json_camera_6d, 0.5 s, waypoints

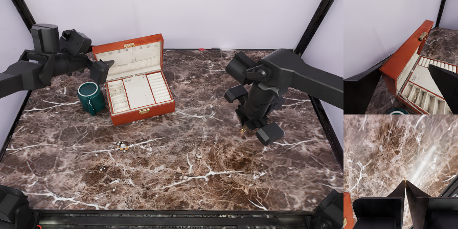R 217 38 697, 0 58 82, 44 73 -52, 0. L -222 -188 753, 56 -36 75, 75 61 -26, 82. Camera 721, 0 -58 -82
{"right": {"position": [0.217, 0.038, 0.697], "rotation": [0.896, -0.362, 0.258, 0.445, 0.730, -0.518], "gripper": 0.000}, "left": {"position": [-0.222, -0.188, 0.753], "rotation": [0.363, -0.707, -0.607, 0.748, 0.610, -0.263], "gripper": 0.082}}

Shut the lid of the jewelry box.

{"right": {"position": [0.217, 0.038, 0.697], "rotation": [0.896, -0.363, 0.258, 0.445, 0.732, -0.516], "gripper": 0.000}, "left": {"position": [-0.223, -0.159, 0.745], "rotation": [0.491, -0.585, -0.646, 0.664, 0.731, -0.158], "gripper": 0.082}}
